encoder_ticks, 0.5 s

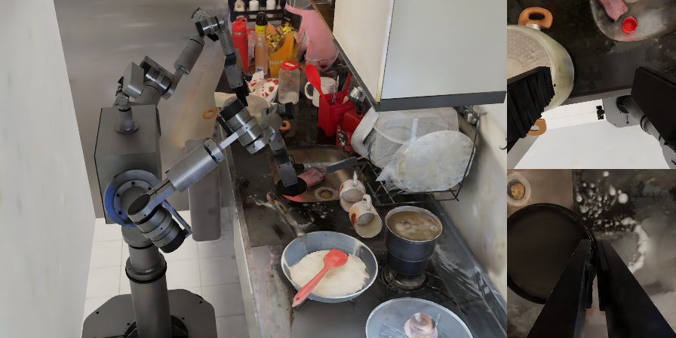R joints 34 79 -20 -66 112 71 75, 445 -73 78, 32 0 -95, -1 -100 -1, 4. L joints -54 21 3 -120 -122 97 -72, 334 337 206, 26 -5 -97, -17 -99 1, 72. Camera 110 -1553 1196, 11 82 -56, 99 -14 0
2431,2946,1822,1297,3326,2860,2903,4,1433,2292,2079,678,655,3150,1233,72

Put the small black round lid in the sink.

2365,3028,1827,1444,3317,2840,2776,0,1433,2292,2079,678,655,3150,1233,72
